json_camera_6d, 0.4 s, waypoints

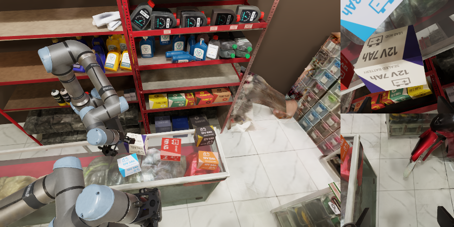R -40 362 642, 46 51 72, 9 78 -62, 88. L -257 143 1077, 22 13 97, -91 -33 25, 88. Camera 1141, 0 -61 -79
{"right": {"position": [-0.040, 0.362, 0.642], "rotation": [0.881, -0.355, -0.313, 0.095, 0.781, -0.618], "gripper": 0.088}, "left": {"position": [-0.257, 0.143, 1.077], "rotation": [-0.349, 0.936, -0.047, -0.912, -0.328, 0.248], "gripper": 0.088}}

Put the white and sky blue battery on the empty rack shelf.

{"right": {"position": [-0.040, 0.362, 0.642], "rotation": [0.881, -0.355, -0.313, 0.095, 0.781, -0.618], "gripper": 0.088}, "left": {"position": [-0.282, 0.269, 1.047], "rotation": [-0.552, 0.726, 0.411, -0.499, -0.682, 0.534], "gripper": 0.088}}
